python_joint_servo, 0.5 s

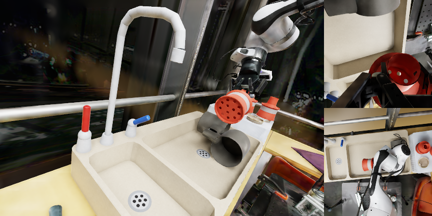R joints -13 16 -8 -102 23 91 -112, 518 -82 316, -25 48 -84, -96 -1 29, 46. Camera 313 576 428, 64 -69 -34, -66 -72 23
arm.servo_j([-0.224, 0.282, -0.131, -1.772, 0.401, 1.593, -1.961])
arm.gripper.move(0.046)

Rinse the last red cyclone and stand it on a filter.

arm.servo_j([-0.181, 0.257, -0.214, -1.726, -0.078, 1.753, -1.810])
arm.gripper.move(0.006)
